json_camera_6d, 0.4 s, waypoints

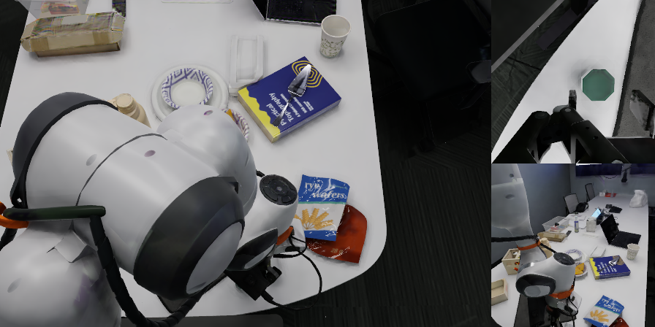R 2 254 1000, -16 61 77, -74 -59 32, 57. Camera 1087, 0 -45 -90
{"arm": {"position": [0.002, 0.254, 1.000], "rotation": [-0.650, 0.524, -0.551, -0.743, -0.590, 0.316], "gripper": 0.057}}

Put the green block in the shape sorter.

{"arm": {"position": [-0.003, 0.280, 1.036], "rotation": [-0.647, 0.529, -0.549, -0.744, -0.596, 0.302], "gripper": 0.057}}
